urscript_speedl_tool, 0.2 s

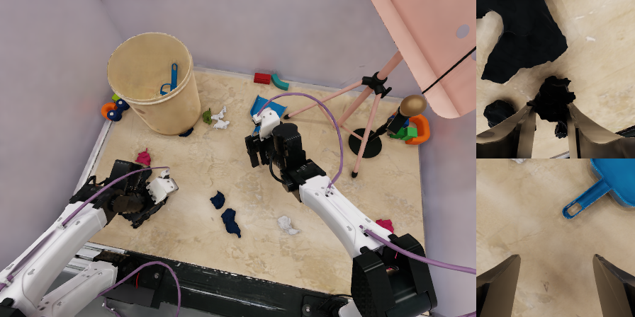R 68 673 276, -39 60 70, 89 3 46, 74. L -294 727 77, 14 99 9, 61 -2 -79, 29. Camera 751, 0 94 33, 100 0 0

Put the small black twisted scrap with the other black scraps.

speedl(in_tool([0.115, -0.057, 0.216, 0.42, 0.06, -0.26]), a=5) # right
rq_move(44) # right
speedl(in_tool([0.000, 0.000, 0.000, 0.00, 0.00, 0.00]), a=5) # left
rq_move(255) # left
